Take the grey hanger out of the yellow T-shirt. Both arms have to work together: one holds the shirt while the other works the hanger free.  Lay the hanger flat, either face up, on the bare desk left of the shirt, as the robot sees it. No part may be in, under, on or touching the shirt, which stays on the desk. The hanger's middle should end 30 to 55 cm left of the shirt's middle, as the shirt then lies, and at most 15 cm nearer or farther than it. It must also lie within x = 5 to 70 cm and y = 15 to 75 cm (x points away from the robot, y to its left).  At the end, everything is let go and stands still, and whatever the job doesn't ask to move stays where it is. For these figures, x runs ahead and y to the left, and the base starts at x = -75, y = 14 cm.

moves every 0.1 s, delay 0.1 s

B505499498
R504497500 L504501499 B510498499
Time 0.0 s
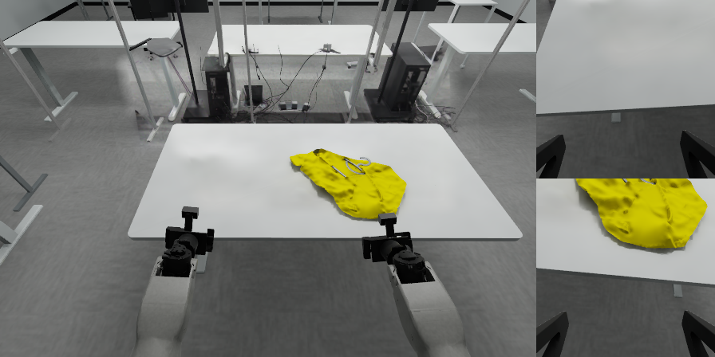C547 R587685362508563577599484503089e581654212 L441681365491560580599514500089e452654214 E500547

R504497500 L504501499 B515498500
R504499500 L503501499 B518497500
R502500500 L502501499 B519497500
B519496500
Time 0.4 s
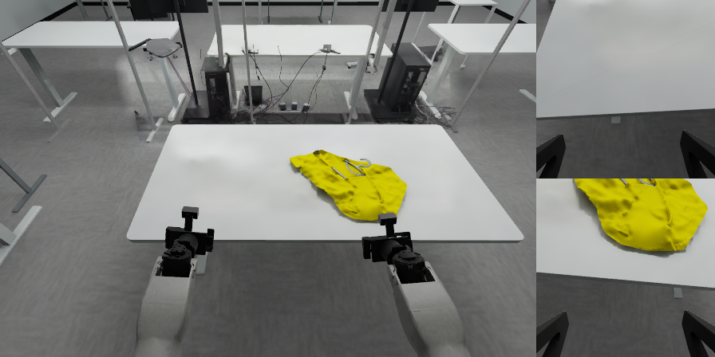C547 R587685362508563577599484503089e581654211 L441681365491560580599514500089e452654213 E500547

B519496500
B520496500
B520496500
B520496500
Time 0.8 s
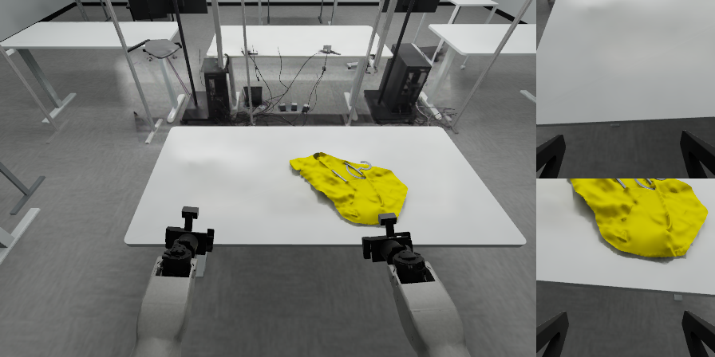C547 R587685362508563577599484503089e581654211 L441681365491560580599514500089e452654213 E500547

B520496500
B519496500
B519496500
B519496500
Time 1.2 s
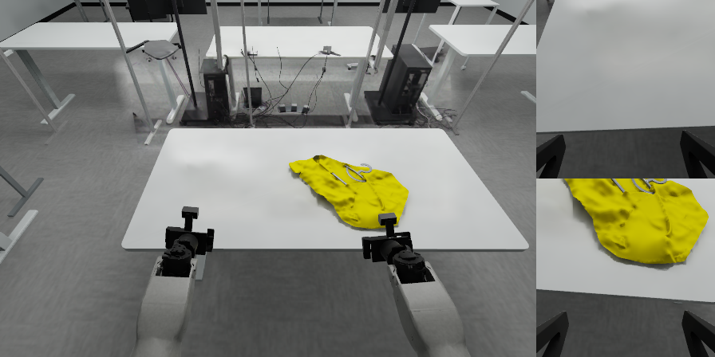C547 R587685362508563577599484503089e581654211 L441681365491560580599514500089e452654214 E500547

B520496500
B520496500
B520496500
B520496500
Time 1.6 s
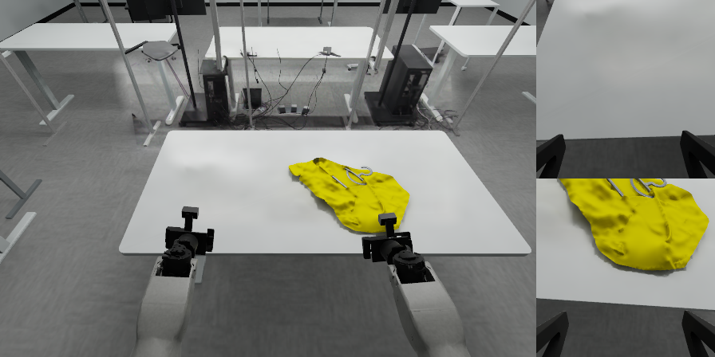C547 R587685362508563577599484503089e581654211 L441681365491560580599514500089e452654213 E500547

B519496500
B519496500
B519496500
B520496500
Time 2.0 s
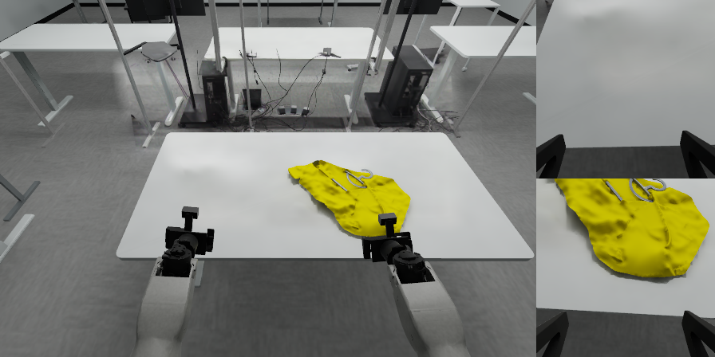C547 R587685362508563577599484503089e581654212 L441681365491560580599514500089e452654214 E500547

B520496500
B520496500
B520496500
B519496500
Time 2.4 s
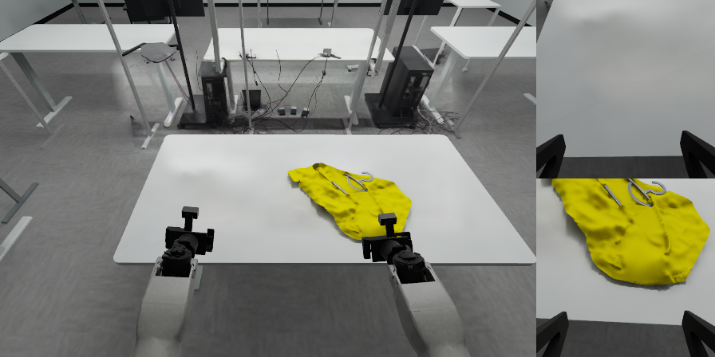C547 R587685362508563577599484503089e581654211 L441681365491560580599514500089e452654213 E500547

B519496500
B519496500
B519496500
B520496500
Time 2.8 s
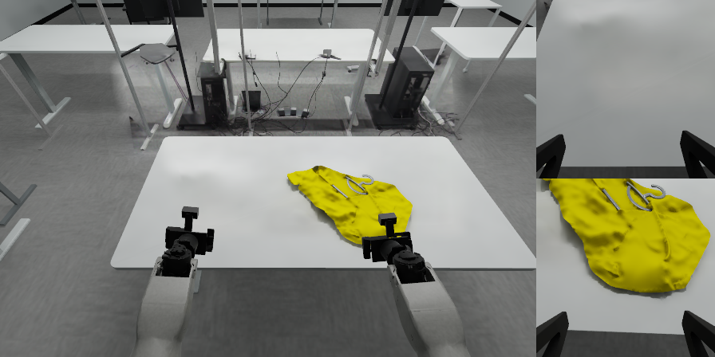C547 R587685362508563577599484503089e581654211 L441681365491560580599514500089e452654214 E500547

B520496500
B520496500
B520496500
B520496500
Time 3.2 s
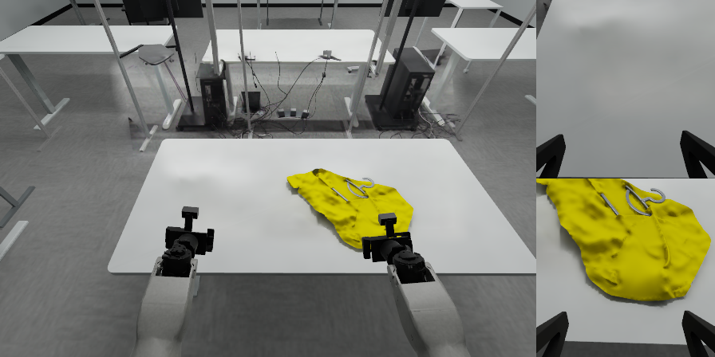C547 R587685362508563577599484503089e581654211 L441681365491560580599514500089e452654213 E500547

B519496500
B519496500
B519496500
B519497500
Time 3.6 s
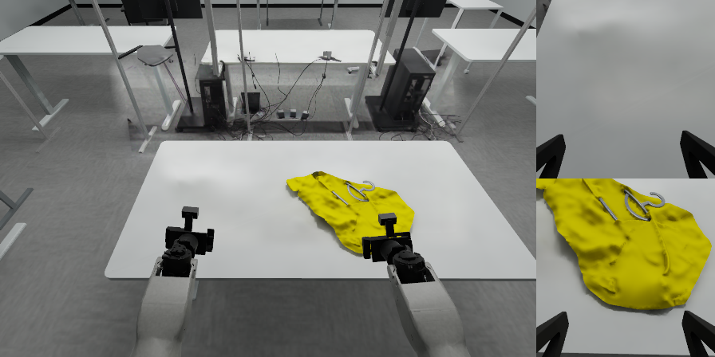C547 R587685362508563577599484503089e581654212 L441681365491560580599514500089e452654214 E500547

B520497500
B520496500
B520496500
B520496500
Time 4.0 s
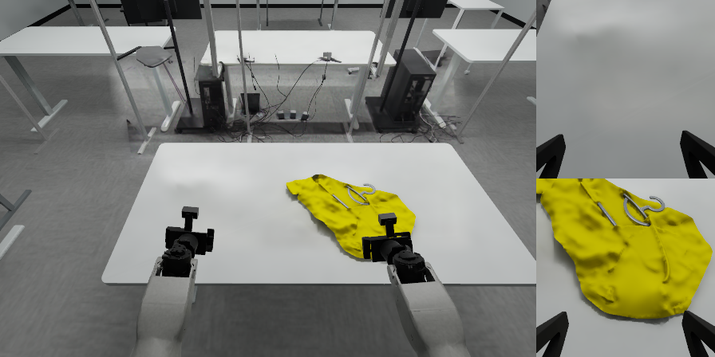C547 R587685362508563577599484503089e581654211 L441681365491560580599514500089e452654213 E500547

B520496500
B519496500
B519496500
B519496500
